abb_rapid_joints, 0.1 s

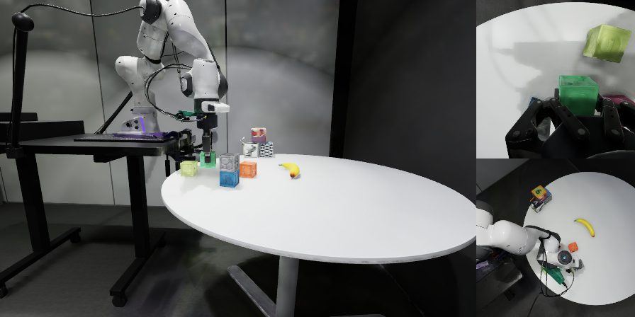R joints -37 42 -7 -113 11 153 -58, 423 -415 77, 0 2 -100, -10 99 2, 54. Camera 582 -1221 245, -6 98 -20, 100 6 0
MoveAbsJ [-37.0,42.1,-7.2,-113.4,11.4,152.8,-58.1], vmax, fine, tool0;
g_MoveTo 54.1;

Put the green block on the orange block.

MoveAbsJ [-26.5,37.1,-10.5,-114.1,11.7,148.2,-38.8], vmax, fine, tool0;
g_MoveTo 13.5;
